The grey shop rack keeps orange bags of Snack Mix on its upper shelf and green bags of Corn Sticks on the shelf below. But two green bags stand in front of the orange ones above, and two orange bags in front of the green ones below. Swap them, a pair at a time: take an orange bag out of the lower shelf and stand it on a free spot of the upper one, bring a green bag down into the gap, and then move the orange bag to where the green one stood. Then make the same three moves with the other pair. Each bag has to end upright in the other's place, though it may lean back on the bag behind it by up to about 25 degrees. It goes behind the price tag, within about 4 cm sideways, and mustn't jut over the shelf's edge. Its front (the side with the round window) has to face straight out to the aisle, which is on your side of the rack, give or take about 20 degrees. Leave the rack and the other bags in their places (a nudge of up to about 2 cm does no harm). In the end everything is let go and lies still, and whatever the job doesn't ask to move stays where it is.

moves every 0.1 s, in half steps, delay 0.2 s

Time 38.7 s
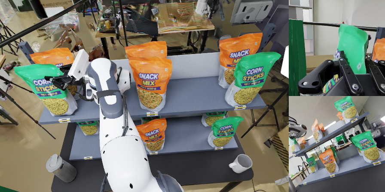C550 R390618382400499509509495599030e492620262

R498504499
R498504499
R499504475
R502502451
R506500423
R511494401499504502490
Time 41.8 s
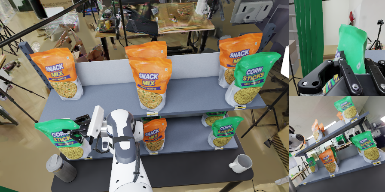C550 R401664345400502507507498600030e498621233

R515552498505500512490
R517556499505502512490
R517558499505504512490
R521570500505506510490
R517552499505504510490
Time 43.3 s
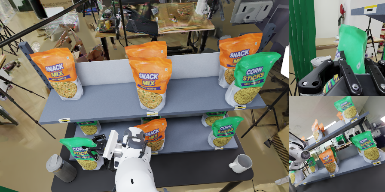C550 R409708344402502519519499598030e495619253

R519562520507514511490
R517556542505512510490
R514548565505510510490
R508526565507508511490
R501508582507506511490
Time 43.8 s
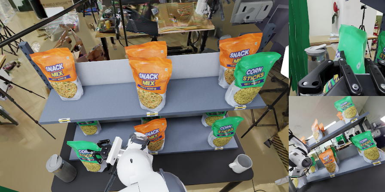C550 R412721346403501526526499597030e493620266

R496496591508504509490
R494488577508502509490
R494488584508500509490
R493492588507500506490
R495494572505498506490
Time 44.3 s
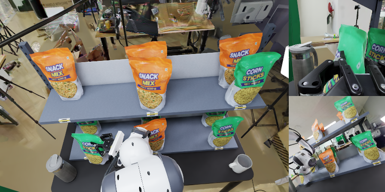C550 R412725358404500529529499596030e491623278

R471496562
R447500551
R421500533
R401500517
R414500508
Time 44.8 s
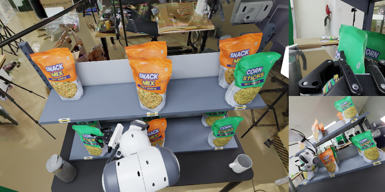C550 R409724371405497530530497595030e490627286

R416498500
R428498504
R434498505
R450498506
R469502507
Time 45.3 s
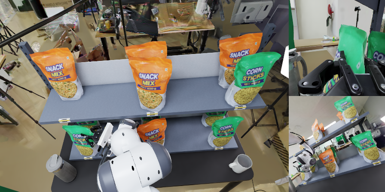C550 R394725371404497528528499596029e485629289

R485506508
R493512508
R496514507506504502490
R496516507506504502490
R496516507506502502490
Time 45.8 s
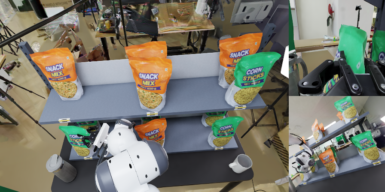C550 R390726371404498528528500596030e484630291

R499512504507502504490
R503508503507502506490
R508504502508502509490
R514500502509502511490
R516504501509502511490
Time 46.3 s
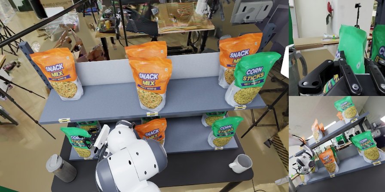C550 R390730371404498528528500596030e483632293

R517504499509502511490
R515504498508502509490
R511504497508500507490
R509504497507500504490
R509502497508500502490
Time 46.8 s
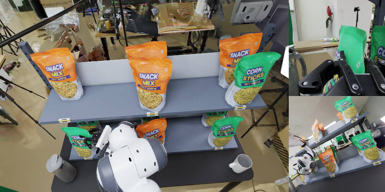C550 R391730371404494529529500596029e483633295

R509502497508500502490
R509502498508500502490
R507502498
R504502499
hold
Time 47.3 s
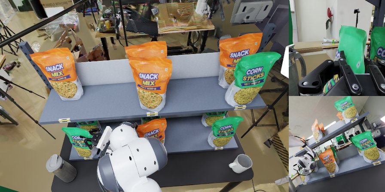C550 R392730371405492529529499596029e483633296

hold
hold
hold
R499488502
R497474503499500498490
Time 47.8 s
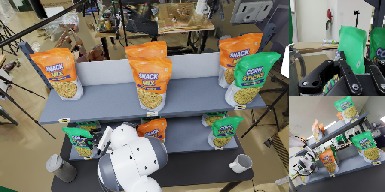C550 R392731371405491529529497596029e484634296

R488462513498500493490
R477450522495500490490
R474456517495500490490
R475464507493498494490
R476480495494498498490
R479496492492498498490
R481504492492498500490
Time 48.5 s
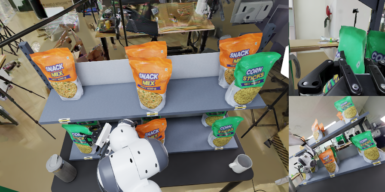C550 R392727375405495530530495595029e484632294

R481508492492498500490
R488510492493498502490
R492508491495498503490
R497504491496498505490
R501502490498498508490
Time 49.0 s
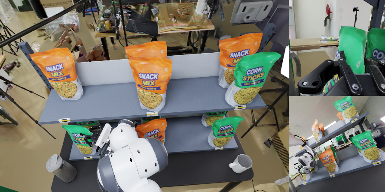C550 R392729374405496530530496595029e484633295

R503504488500498508490
R505506489500498508490
R501504490498498506490
R497504491
R495502490
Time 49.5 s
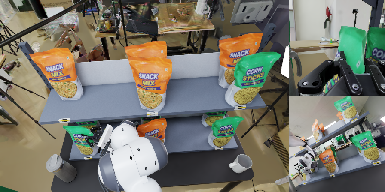C550 R393730374405493530530496595029e484634296

R495502490
R495502490
R495502490
R495502490
R494502492
R494502492
R493502494
R495502494
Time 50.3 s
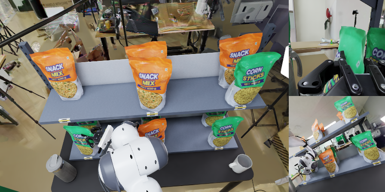C550 R393730374405492529530497595029e484634297

R495502496
R495502496
R497502497
R496502499
R496502499498498499537
R496502499498498499537
R498502499498498499537
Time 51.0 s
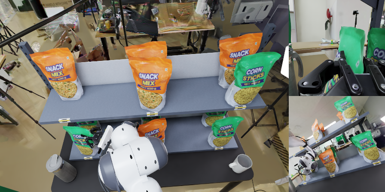C550 R393730373405492529529497596029e484634297

R501502504501502498528
R506500508502502499520
R507500511502502499511
R507500511
R505500510
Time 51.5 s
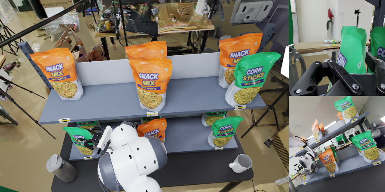C550 R392731372404492528528499596064e483634297

R504498507
R502498507
R503498505
R501498504
hold
hold
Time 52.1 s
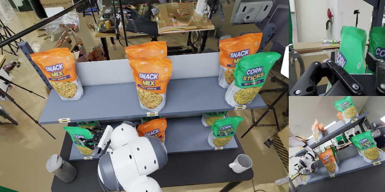C550 R392731373404492528528499596065e483634297

R525502495501506498523
R548502487500510500524
R576502477500516500521
R595496468500520500512
R596486464501522502500
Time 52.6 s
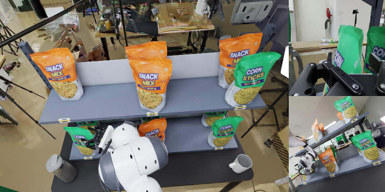C550 R395732373405493530530497595080e484634297

R595472453501522504500
R592462444500520506500
R590456435500520506500
R584446427500516508500
R578436421500514508500
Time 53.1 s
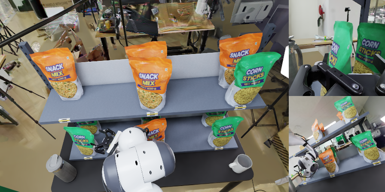C550 R410733368408495538539497592089e489630291

R571430417500510508500
R553438432500506508500
R569420437498504508500
R585404438497502510500
R608384453495502511500
